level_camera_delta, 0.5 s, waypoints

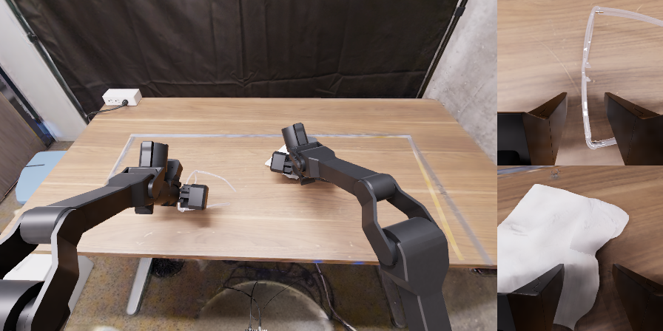R 162 580 530, 21 74 64, 96 -2 -29, 45. L -200 556 407, 7 84 54, 99 0 -13, 34. Camera 607, -1 73 68, 100 2 0

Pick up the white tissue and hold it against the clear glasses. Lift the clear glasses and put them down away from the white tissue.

R500515501500500500456 L501515501500500500466
